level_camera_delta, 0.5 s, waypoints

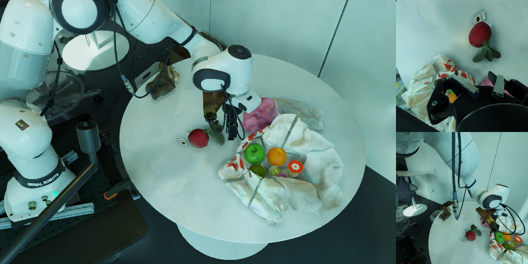R 120 877 733, 0 100 0, -1 1 100, 89. Camera 999, 0 77 64, 100 0 0

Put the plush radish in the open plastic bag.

R397520532501437501499
